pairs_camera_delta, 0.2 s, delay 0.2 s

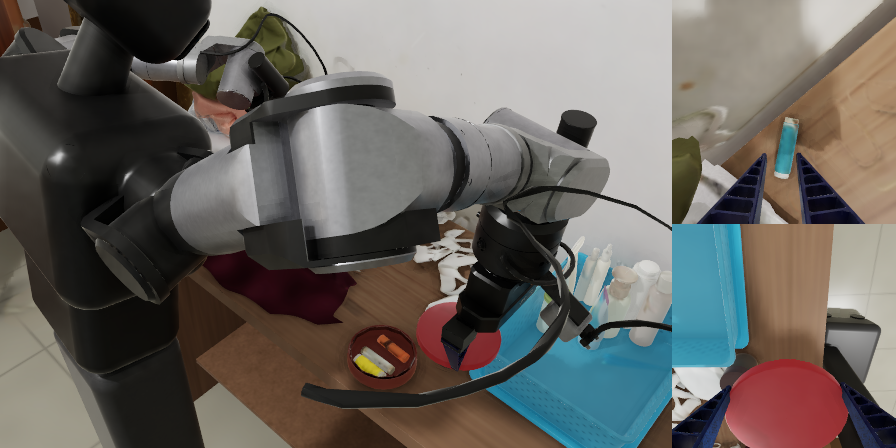R 183 152 798, -1 77 63, -68 46 -57, 95. L -64 -173 1396, 45 38 81, 17 85 -50, 29. Camera 790, 0 -77 -64

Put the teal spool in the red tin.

R: position x=+0 y=+0 z=+0 grip=-15 | L: position x=+5 y=+2 z=+3 rotation rx=-0.1 ry=+0.5 rz=+1.0 grip=-1
